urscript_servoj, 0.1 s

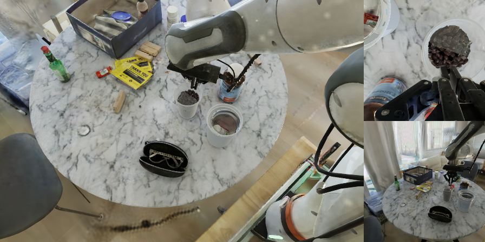R joints 20 7 -29 -132 11 135 43, 504 -62 148, -4 9 -100, 87 49 1, 10. Camera 163 288 844, 34 -29 -89, -65 -76 0
servoj([0.3445, 0.1294, -0.4980, -2.3003, 0.1999, 2.3580, 0.7484])
rq_move(227)

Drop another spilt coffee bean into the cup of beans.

servoj([0.3395, 0.1269, -0.4913, -2.3124, 0.2278, 2.3910, 0.7216])
rq_move(255)
